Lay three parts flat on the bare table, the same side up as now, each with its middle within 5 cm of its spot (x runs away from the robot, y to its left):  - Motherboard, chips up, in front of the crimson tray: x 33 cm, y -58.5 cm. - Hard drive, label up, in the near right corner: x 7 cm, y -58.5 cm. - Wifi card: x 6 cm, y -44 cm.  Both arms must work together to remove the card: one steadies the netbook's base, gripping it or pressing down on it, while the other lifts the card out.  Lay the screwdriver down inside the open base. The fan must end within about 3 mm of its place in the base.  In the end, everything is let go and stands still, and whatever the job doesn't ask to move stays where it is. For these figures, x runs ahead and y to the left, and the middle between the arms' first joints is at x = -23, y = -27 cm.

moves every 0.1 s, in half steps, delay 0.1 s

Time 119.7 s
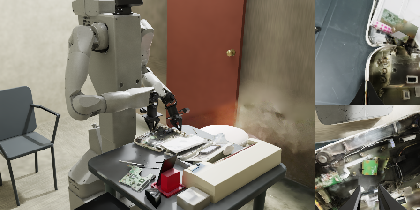C521 R493713711500600505584497554022e405655646 L537722729534579449445473421003e471668854

hold
hold
hold
hold
R500500500501508499521
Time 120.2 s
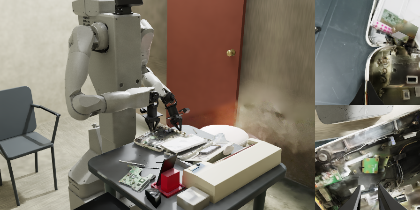C521 R493713711501600505584497554022e405654645 L537722729534579449445473421003e471668854

R501500501504518498521
R499502501508530499512
R496504507513536498500
R491508510514538499500e472506505
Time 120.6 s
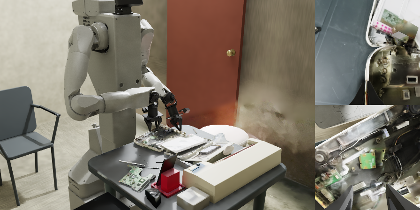C521 R495712709503600507591494540042e403655646 L537722729534579449445473421003e471668854

R489508509513538501500e473504503
R493504505511536499500
R499502504510538498500
R491506510511538499500
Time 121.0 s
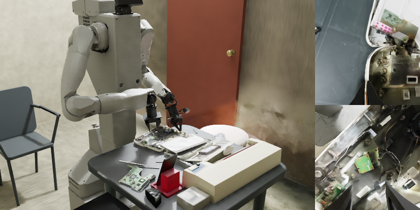C521 R495712710508599514599490513042e397657647 L537722729535579449445473421003e471668854

R491506513514536499500
R492506512514536499500
R493506507511538499500
R491506510513538501500
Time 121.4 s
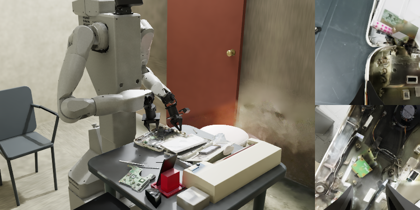C521 R495713710514597518598488485042e391660652 L537722729535579449445473421003e471668854

R490506515513536501500
R492506512511538499500e453536557
R492506512514538499500e449540567
R491506516515540498500e448542574
